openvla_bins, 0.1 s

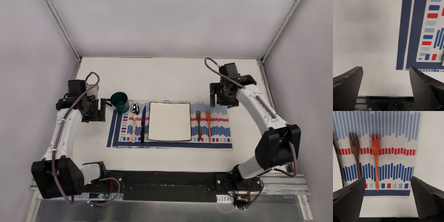R 251 -28 928, 1 11 99, 100 0 -1, 69. L -322 37 911, 1 11 99, 100 -1 -1, 70. Camera 942, 0 -49 -87

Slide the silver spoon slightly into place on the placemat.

128 128 128 128 128 128 209 128 128 128 128 128 128 210
